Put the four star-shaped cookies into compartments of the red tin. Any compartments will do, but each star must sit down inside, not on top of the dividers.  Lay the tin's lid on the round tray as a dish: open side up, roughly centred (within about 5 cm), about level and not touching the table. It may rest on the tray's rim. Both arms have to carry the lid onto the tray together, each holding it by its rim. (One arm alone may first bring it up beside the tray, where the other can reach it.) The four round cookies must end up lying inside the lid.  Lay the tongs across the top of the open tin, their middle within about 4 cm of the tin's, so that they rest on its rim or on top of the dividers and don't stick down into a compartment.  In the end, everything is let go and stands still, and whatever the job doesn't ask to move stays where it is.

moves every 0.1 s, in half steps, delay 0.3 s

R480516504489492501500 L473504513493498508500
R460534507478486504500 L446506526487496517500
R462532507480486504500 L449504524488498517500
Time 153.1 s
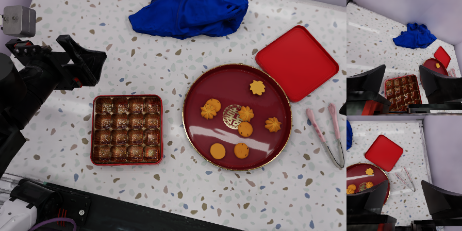C578 R600621287537561570592485464089 L456625311530537588591461486090

R455530510478484504500 L446492528490500520500
R455518511480482504500 L446486528489504522500
R452510513482482503500 L443486531489504522500
R447518515480480504468 L429488535486502525500
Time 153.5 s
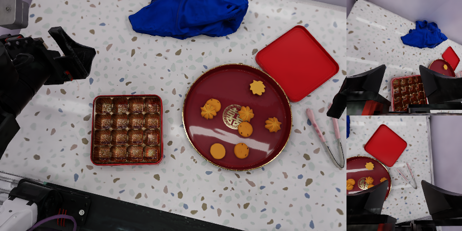C578 R595628287533570564594483471089 L448629314523546586594466494090

R447528511475478505468 L430494531484504526500
R449524510478480504478 L435492529484506526500
R449526510477478506500 L433494530484506526500
R445526509475478505500 L429496529481506528500
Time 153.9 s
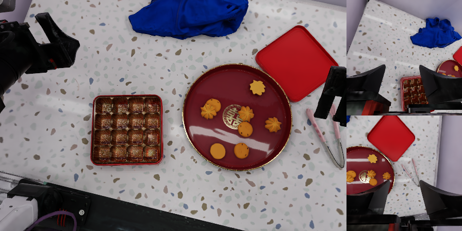C578 R588633288526577558597482482058 L437629320515556582597476498090

R449520510477480506500 L433496528484504526500
R442530512473478506500 L431496529484502526500
R437540508469474507500 L429496529483502528500
R431548508464472508500 L444492521487502521500
